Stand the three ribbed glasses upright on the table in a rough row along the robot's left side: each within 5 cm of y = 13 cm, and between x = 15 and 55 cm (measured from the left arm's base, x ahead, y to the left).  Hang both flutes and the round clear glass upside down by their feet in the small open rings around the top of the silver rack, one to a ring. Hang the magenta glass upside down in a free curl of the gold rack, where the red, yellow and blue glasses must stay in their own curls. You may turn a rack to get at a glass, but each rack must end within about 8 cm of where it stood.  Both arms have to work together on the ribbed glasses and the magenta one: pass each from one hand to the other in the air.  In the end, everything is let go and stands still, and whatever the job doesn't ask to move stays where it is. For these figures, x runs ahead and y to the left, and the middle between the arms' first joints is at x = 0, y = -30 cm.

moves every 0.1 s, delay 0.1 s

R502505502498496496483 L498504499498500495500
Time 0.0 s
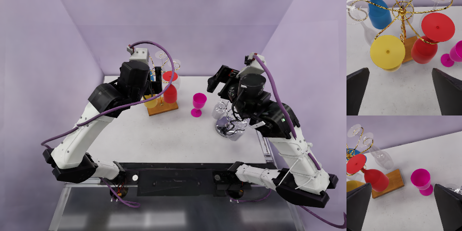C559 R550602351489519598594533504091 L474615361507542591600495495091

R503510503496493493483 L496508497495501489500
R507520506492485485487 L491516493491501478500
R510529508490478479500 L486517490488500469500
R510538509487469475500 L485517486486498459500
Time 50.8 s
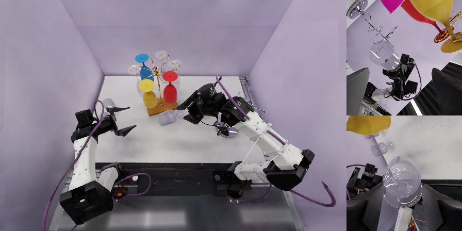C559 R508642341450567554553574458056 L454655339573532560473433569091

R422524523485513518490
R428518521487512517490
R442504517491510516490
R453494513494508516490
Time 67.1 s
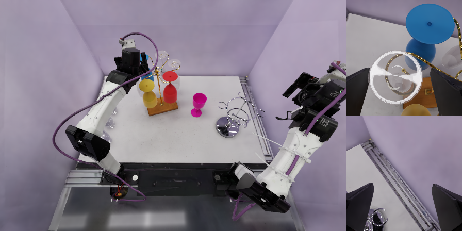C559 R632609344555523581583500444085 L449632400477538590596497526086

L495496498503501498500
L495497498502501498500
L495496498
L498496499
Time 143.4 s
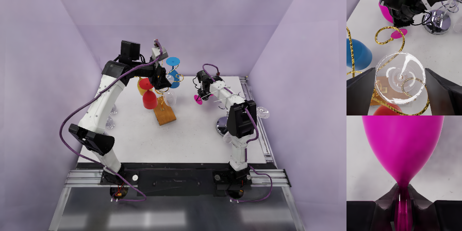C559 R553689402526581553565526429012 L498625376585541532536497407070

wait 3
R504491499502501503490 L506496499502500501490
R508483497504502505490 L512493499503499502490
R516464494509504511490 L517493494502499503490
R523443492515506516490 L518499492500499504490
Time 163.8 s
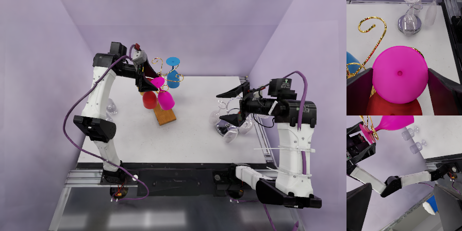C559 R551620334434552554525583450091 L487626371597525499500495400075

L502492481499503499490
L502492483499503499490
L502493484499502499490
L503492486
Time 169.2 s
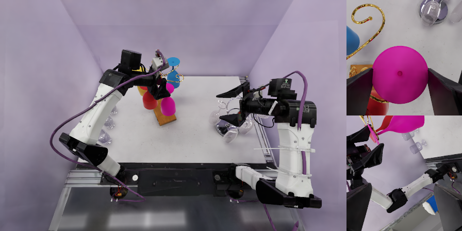C559 R551620334434552554525583450091 L496630366581548533540495408075

L496501511504495503490
L497501510503495502490
L497501509503496502490
L498501506502497501490
L499501504
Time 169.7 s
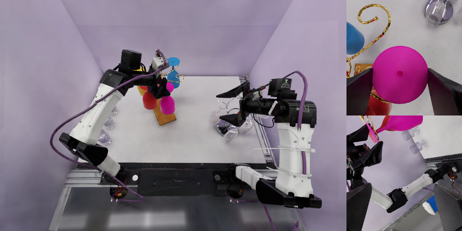C559 R551620334434552554525583450091 L495630368579549537543498410075

hold
hold
hold
L500501498
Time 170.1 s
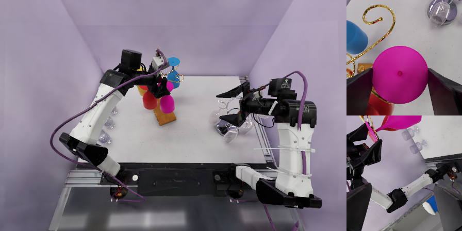C559 R551620334434552554525583450091 L495630369579548538544499410075

L500501498
L500501498
L500501498
L499501498
L499501498
hold
L499501498499500501514
L499501498499500501514
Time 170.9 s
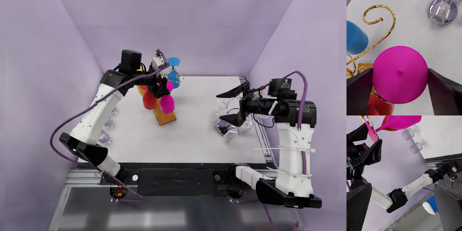C559 R551620334434552554525583450091 L495630369579548538544499410075

L499501498499500500512
hold
L501497501
L501494501
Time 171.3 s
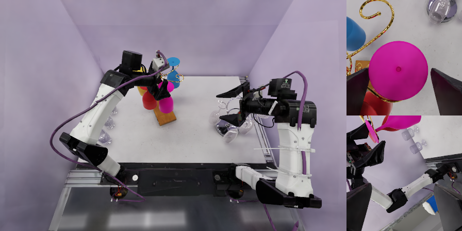C559 R551620334434552554525583450091 L495632368578551537545497411088

L501494501
L501494501
L502494501
L497486500
L493478498503501499500
L486471495503501499500
L481468491
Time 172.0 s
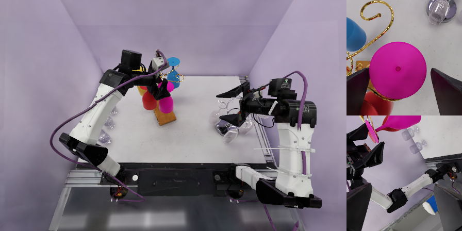C559 R551620334434552554525583450091 L494629368578549538545498410088

L468477486
L459484480498502502500
L451486474498503502500
L448482468499503501500
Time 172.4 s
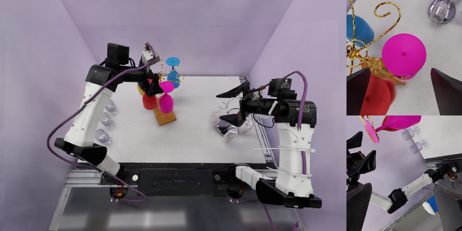C559 R551620334434552554525583450091 L485622366578548540546499411088

L457482467500504500500
L468486469500505500500
L484493477500506500500
L494498485499505500500
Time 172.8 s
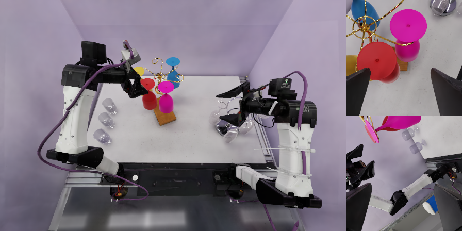C559 R551620334434552554525583450091 L471616360577548542548500412088

L499501490499504500500
L500499493499503500500
L500499494
L499499494
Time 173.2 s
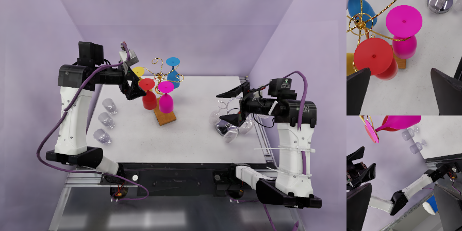C559 R551620334434552554525583450091 L470617357578549539546499411088

L500498496
L499498498
hold
hold
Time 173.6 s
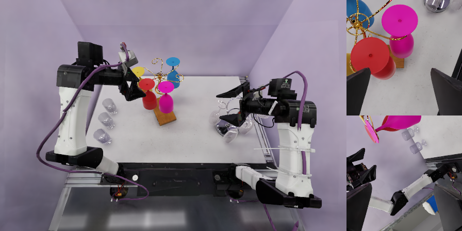C559 R551620334434552554525583450091 L470616356579548538544499410088

L500501502
L500501502
L500501502
L500502502
L500502502
L500502502
L500502502
L500502502
L500501502
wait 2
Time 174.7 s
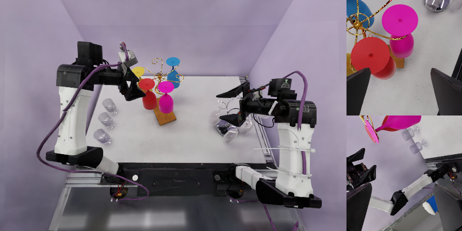C559 R551620334434552554525583450091 L470616356579548538544499410088

hold
hold
hold
hold
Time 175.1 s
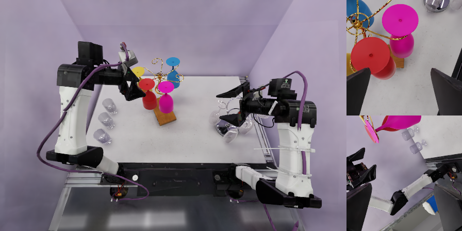C559 R551620334434552554525583450091 L470616356579549538544499410088

hold
hold
